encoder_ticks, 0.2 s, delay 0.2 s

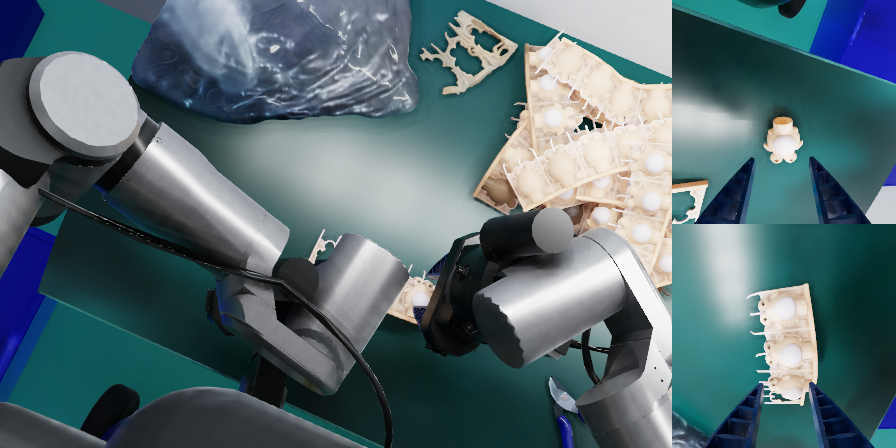R joints -30 -37 43 -103 -50 81 51, 287 -68 92, -2 27 -96, -100 -1 2, 34. L joints -68 20 -97 -96 -117 -86 -29, 199 104 61, -7 35 -93, -32 88 35, 39. Camera 169 -17 1073, 15 7 -99, 41 -91 0
1703,1632,2540,878,1480,2969,2627,34,1270,2276,940,954,716,1065,1715,39

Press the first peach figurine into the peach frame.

1694,1641,2552,897,1488,2965,2581,33,1249,2273,921,951,728,1080,1707,40
